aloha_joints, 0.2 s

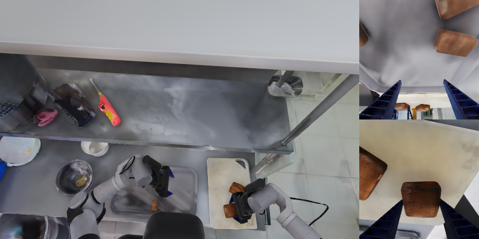R joints -15 -88 25 -123 -89 68 21, 238 -296 35, -4 16 -99, -97 -25 0, 66. L joints -45 35 -35 -108 66 87 -60, 335 7 45, 0 -41 -91, 100 0 0, 79. Camera 79 -28 1237, 47 2 -88, 6 -100 2
[-0.793, 0.619, -0.607, -1.878, 1.157, 1.518, -1.041, 0.77, -0.269, -1.541, 0.431, -2.146, -1.560, 1.195, 0.370, 0.64]

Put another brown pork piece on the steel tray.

[-0.793, 0.619, -0.607, -1.878, 1.157, 1.518, -1.041, 0.78, -0.266, -1.535, 0.434, -2.140, -1.560, 1.191, 0.362, 0.56]
